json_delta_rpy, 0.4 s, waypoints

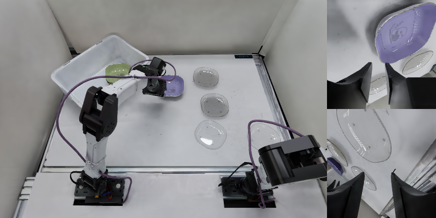R 121 -432 75, 61 7 -79, -79 -8 -61, 39. L 433 38 90, 39 -8 -92, 90 -19 39, 23. Camera -124 22 856, 51 2 -86, 0 -100 -2

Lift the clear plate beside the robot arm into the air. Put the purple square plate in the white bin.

{"right": {"grip": 0.46}, "left": {"position": {"x": -2.2, "y": -3.3, "z": -9.2}, "rotation": {"roll": 0.6, "pitch": 0.2, "yaw": 0.4}}}
